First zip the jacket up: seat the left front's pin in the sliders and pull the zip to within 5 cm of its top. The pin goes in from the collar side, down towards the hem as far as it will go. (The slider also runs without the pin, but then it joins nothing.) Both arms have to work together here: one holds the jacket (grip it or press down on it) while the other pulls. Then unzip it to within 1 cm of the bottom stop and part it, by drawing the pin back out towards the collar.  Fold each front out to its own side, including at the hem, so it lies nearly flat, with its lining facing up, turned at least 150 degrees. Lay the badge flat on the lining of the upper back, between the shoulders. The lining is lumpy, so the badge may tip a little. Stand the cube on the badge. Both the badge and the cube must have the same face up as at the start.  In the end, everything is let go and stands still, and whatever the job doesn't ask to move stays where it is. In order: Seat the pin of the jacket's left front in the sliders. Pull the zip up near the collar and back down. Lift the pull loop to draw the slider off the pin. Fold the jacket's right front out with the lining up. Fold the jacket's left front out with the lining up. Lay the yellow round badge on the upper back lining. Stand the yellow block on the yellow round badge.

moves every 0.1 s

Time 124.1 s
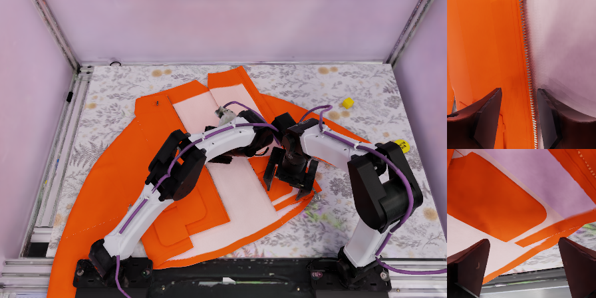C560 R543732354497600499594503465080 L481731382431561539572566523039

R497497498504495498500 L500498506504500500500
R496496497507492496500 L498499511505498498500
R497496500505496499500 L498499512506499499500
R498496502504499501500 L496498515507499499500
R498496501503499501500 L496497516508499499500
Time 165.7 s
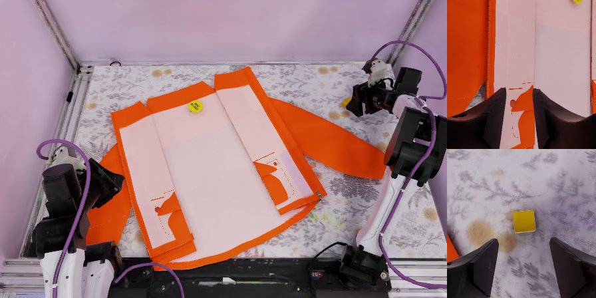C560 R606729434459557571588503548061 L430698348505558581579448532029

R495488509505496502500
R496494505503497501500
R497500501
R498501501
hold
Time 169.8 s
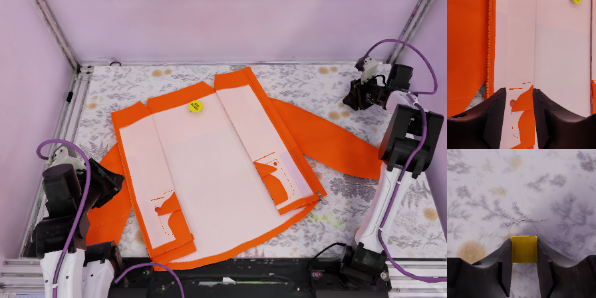C560 R602733442452555568583504555026 L430698348505558581579448532029

R499460497
R499466497
R499470498
R500471499
R500471500503501499490
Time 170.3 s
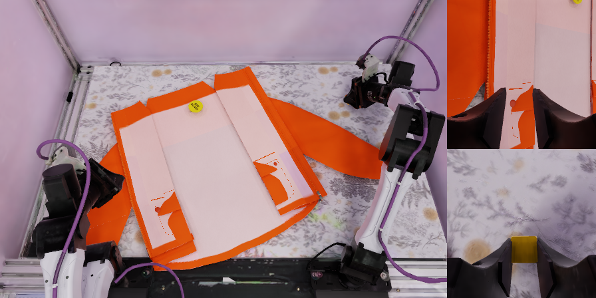C560 R602731441451556567583506555026 L430698348505558581579448532029

R500470500503501499490
R501472501503501498490
R501478501503500498490
R501489501
R501502499
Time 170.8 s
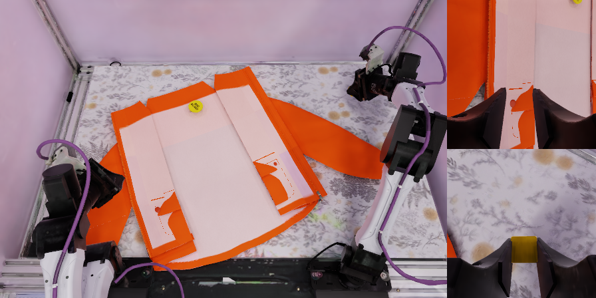C560 R602721442452553570583501556026 L430698348505558581579448532029

R501510498
R501510498
R501510499
R501509499
R501509499
R501509500
R501509500
R501508500
R501508499
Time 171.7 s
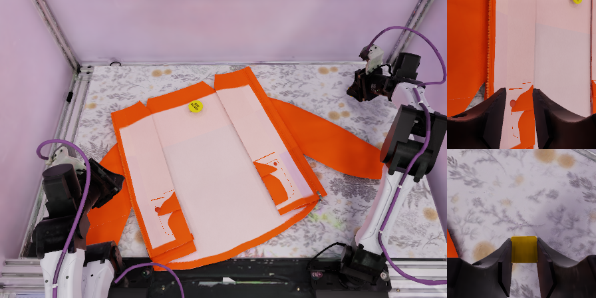C560 R602722441452554569583502556026 L430698348505558581579448532029

R501508499
R501507500
R501505500
R501503500
hold
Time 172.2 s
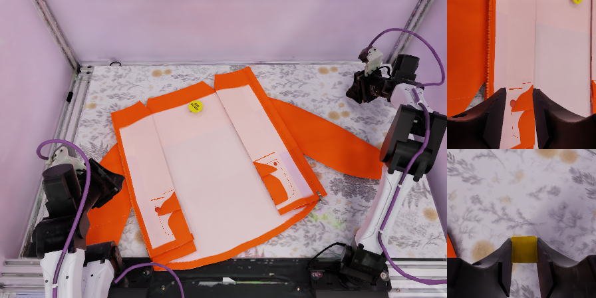C560 R602724441452555569583503556026 L430698348505558581579448532029

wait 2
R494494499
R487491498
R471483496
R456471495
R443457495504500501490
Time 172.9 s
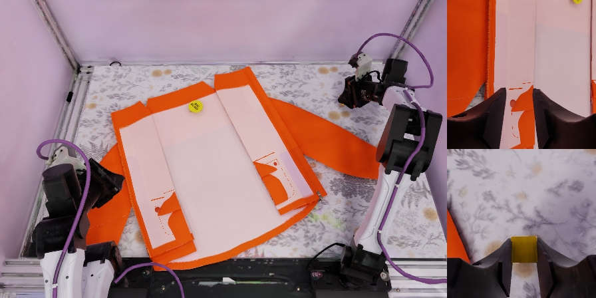C560 R596729438452558565583506556026 L430698348505558581579448532029

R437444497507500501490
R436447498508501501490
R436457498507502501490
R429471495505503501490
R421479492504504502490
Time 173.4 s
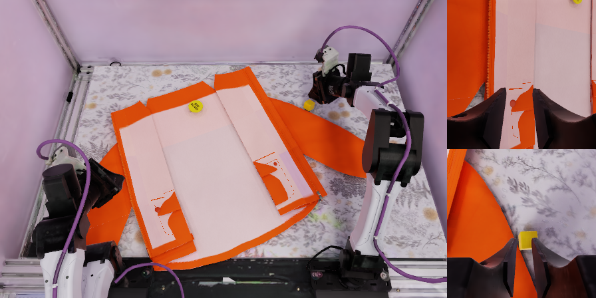C560 R566719435449557564579503561017 L430698348505558581579448532029

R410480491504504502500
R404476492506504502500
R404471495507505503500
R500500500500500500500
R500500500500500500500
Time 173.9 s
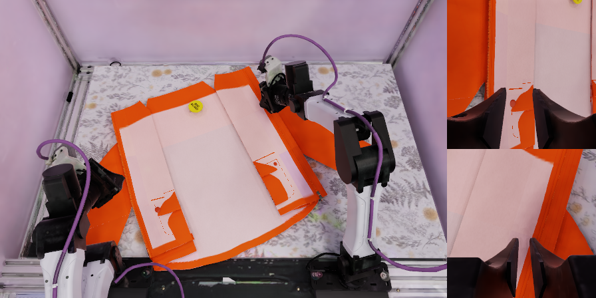C560 R531721428445558560575503566015 L430698348505558581579448532029

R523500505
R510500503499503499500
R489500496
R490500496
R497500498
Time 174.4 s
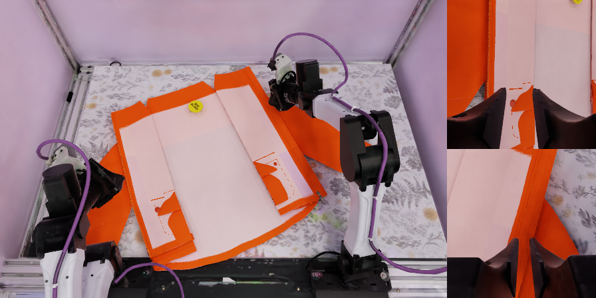C560 R536721430447558561577502564015 L430698348505558581579448532029

hold
hold
hold
hold
R500498501
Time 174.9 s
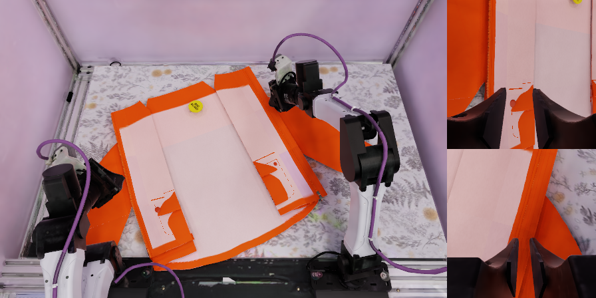C560 R537722429447559561577503564015 L430698348505558581579448532029

R500497502
R500497502
R500497502
R509496504502501501529
R518495505502502501529
R536494507502504501521
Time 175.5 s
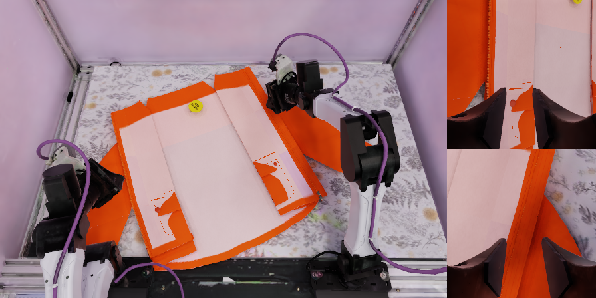C560 R538722430448559561577503563043 L430698348505558581579448532029

R550492509502505501500
R557493508502505501500
R554494506502504501500
R548498504502502501500
R544502503502501501500
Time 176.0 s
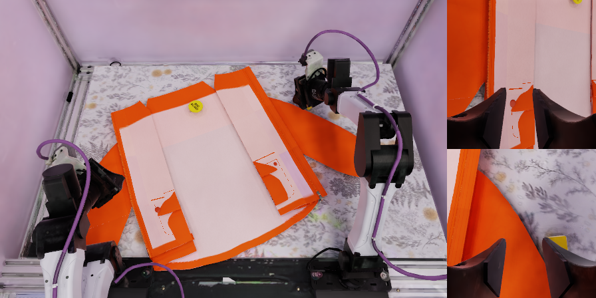C560 R561721434456559568584502554044 L430698348505558581579448532029

R539506503502500501500
R535510503502500502500
R521510501
R508507501502497502500
R498501501503496501500
